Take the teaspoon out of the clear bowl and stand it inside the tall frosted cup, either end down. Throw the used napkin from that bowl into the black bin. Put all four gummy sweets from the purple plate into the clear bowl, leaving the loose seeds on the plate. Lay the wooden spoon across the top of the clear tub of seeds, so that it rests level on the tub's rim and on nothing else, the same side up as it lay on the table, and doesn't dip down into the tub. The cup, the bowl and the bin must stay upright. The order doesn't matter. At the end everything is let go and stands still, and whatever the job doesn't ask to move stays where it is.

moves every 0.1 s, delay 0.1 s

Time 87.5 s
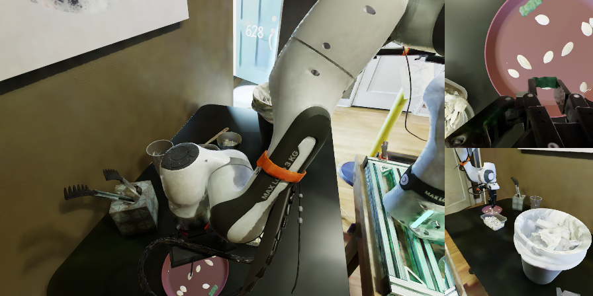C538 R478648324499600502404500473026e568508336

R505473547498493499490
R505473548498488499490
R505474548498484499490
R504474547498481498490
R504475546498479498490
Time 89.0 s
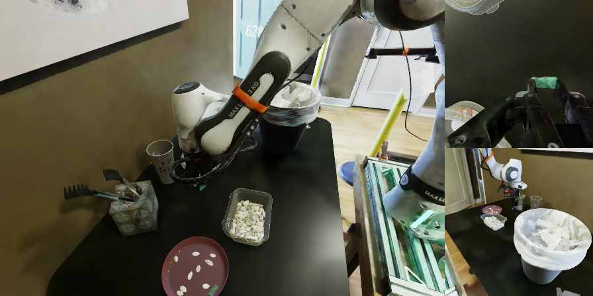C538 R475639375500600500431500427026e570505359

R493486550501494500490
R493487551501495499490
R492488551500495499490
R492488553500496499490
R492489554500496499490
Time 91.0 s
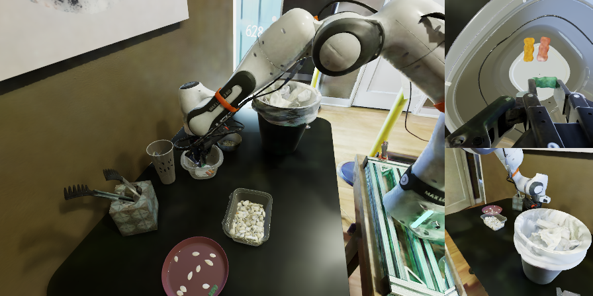C538 R471656419502600500434501425026e563529379

R494498510501497502490
R495498510501497502490
R495498510501497502490
R495496510501497502490
R495493510501497502490
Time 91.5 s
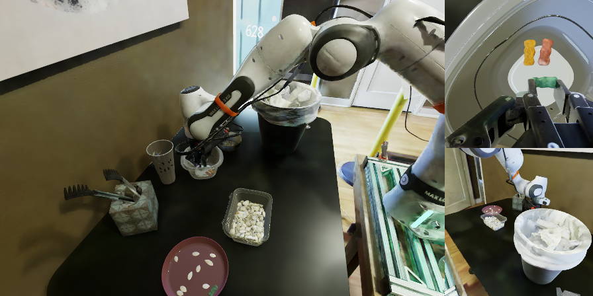C538 R471660419502600500434501425026e562532379

R494490510501497502490
R494489510501497502515
R494488510501497502515
R495488510501497502515
R496490509501497502508
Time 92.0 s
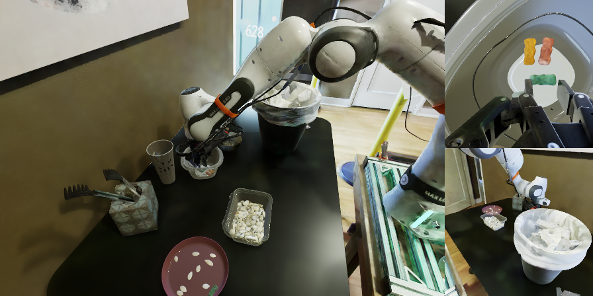C538 R470660420501600500435501424037e562532379

R499492506
R501495503
R502496501
R502497499
R502497498
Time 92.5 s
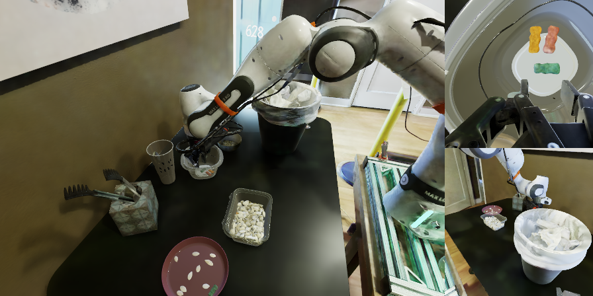C538 R469658422500600501437501423041e562532380

R502498497
R503499497
R503500497
R503500497
R503500497
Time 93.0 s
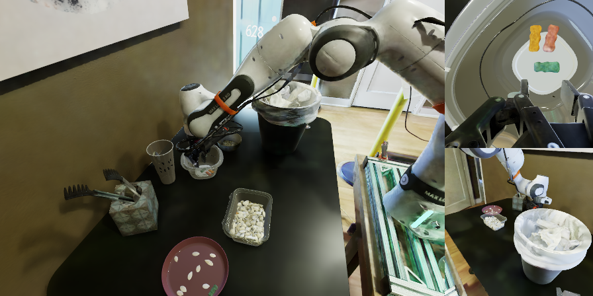C538 R469658422500600501437501423041e562532380

R502500498
hold
hold
hold
hold
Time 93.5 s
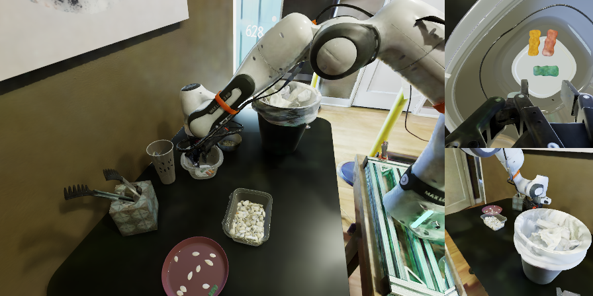C538 R469658421500600500437500423041e563530379

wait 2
R502491499
R504482498
R506459497
R507439497
R508437486
R512443474
R514461461499501497500
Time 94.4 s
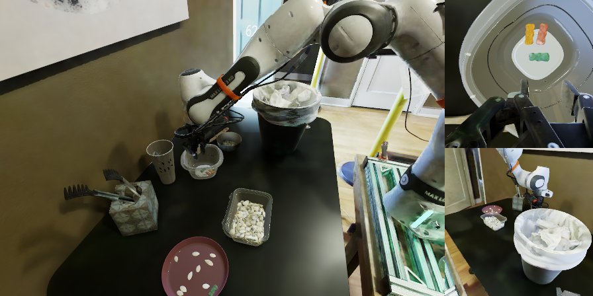C538 R469643421498600501437499422041e566521378

R515477454499501497500
R515489450499502497500
R513493451500503497500
R511495453500503498500
R509494455501503499500
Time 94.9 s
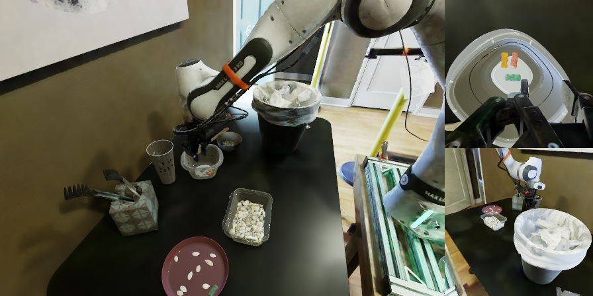C538 R472634404500600499438499421041e570510371

R508494456501503500500
R508494456501504500500
R508495456501504500500
R507495457502503500500
R506496457502503500500
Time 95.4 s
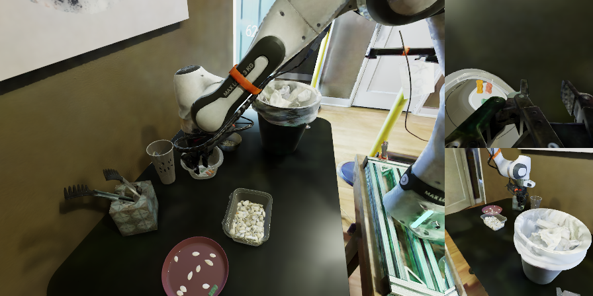C538 R475633386501600499438499422041e572504364

R506496457502503500500
R506497458502503500500
R505497458502503501500
R505498459502503501500
R505498459502503500500
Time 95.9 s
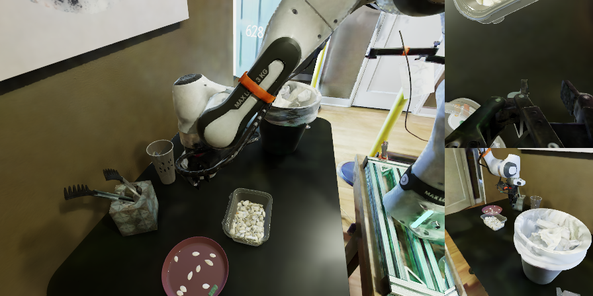C538 R478633368500600499438499422041e574500357

R505499459502503500500
R504499459502503500500
R503499459503502501500
R503499460503502501500
R502500460503502501500
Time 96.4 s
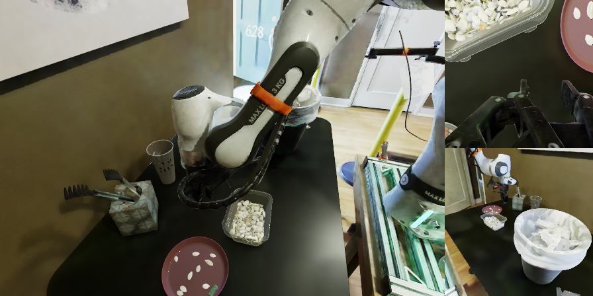C538 R481634351501600498437499422041e575498351

R502500461503502501500
R502501461503502501500
R502502461503502500500
R501503461503502500500
R500503460503502501500
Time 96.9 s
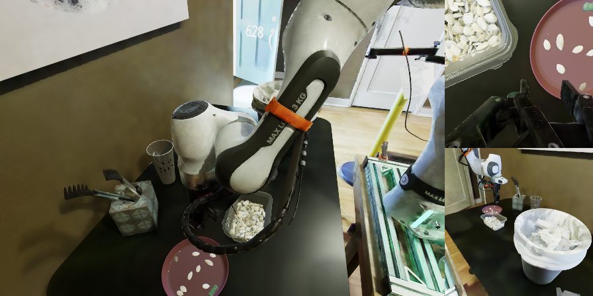C538 R483635334501600498437499422041e576497345

R500504460503502501500
R500506460503502501500
R499508460503502501500
R498511461503502501500
R495510474503502501500
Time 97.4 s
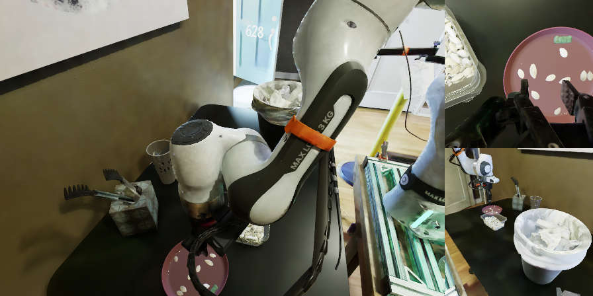C538 R487636317501600498437499422041e576497339

R494513477503502501500
R493514480502502501500
R491515480502502501500
R490513485502502501500
R489515490503502501500
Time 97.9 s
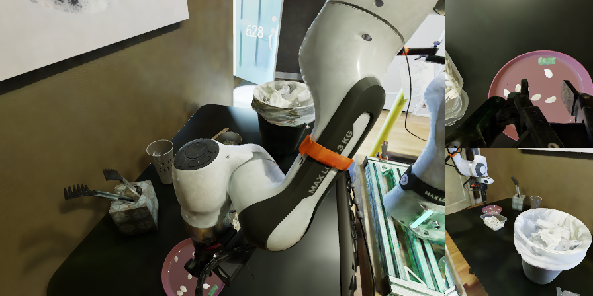C538 R489638308501600498437500422041e576499335

R487517495503502501500
R486518497503502502500
R485518498502502502500
R485517498502502502500
R485516498503502501500
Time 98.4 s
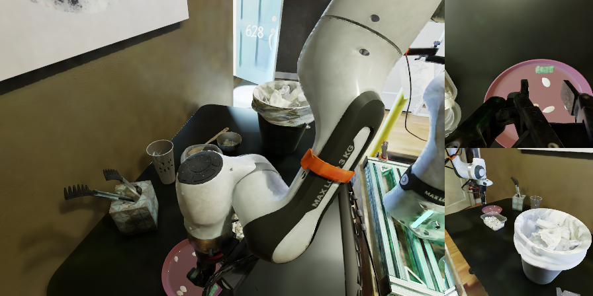C538 R490643305501600498437499422041e574501334

R485515498503502501500
R485514498503502501500
R484511499503502501500
R484509500503502501500
R484507500503502502500
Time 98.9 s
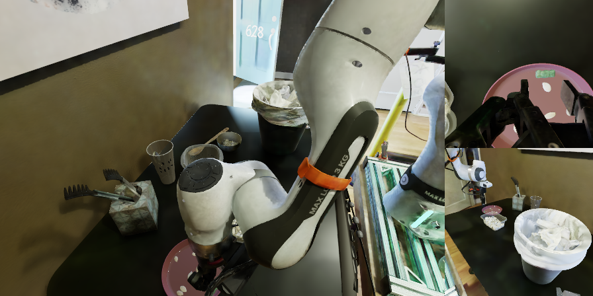C538 R490646304502600498437500422041e572503333

R485506501503502502500
R485506501503502502500
R487505500
R490504500
R494502500
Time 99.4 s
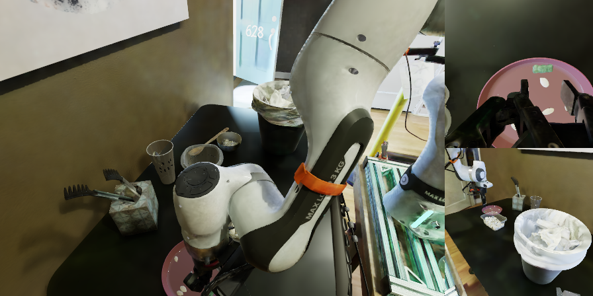C538 R488647304500600500436500423041e571504332

R498500500
hold
R502498501
R502498501
R503498501
R503498501
R503498501
R503498501
R503498501
R503498501
R501510500500498499500
R500520500500497499500
R500525500500496499500
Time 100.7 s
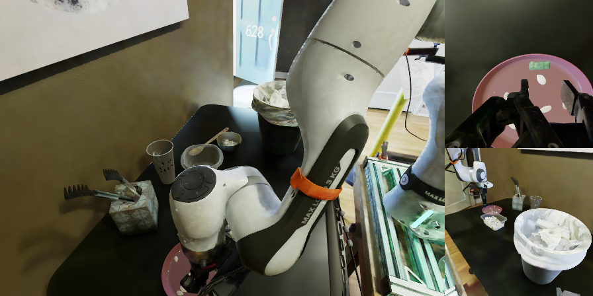C538 R486648304500600501436500424041e570506332

R498529499499496499500
R495529498499497500500
R491523497499497501500
R490521497499497502500
R489518497499497502500
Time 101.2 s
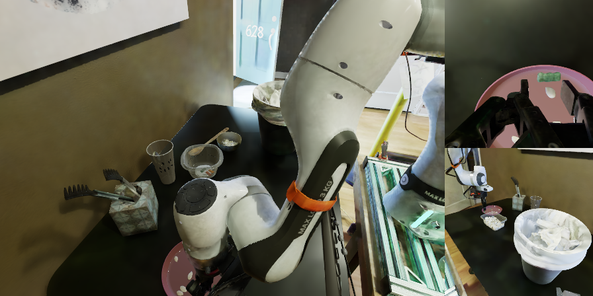C538 R488655305502600502437503423041e567509331

R490517498499498502500
R490516498499498502500
R491517498499498502500
R491517497499498502500
R491515497499498502500
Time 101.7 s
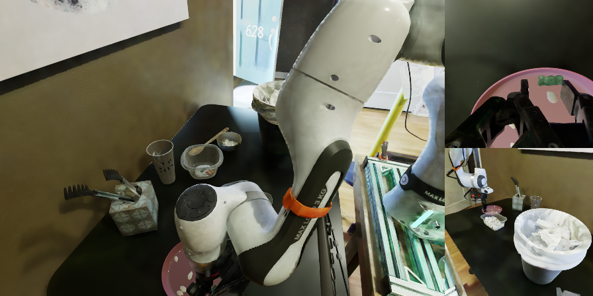C538 R488659305502600502437503423041e566512331

R491512497499497502500
R491509498499498502500
R491507498499498502500
R491506498499498502500
R492507498499498502500
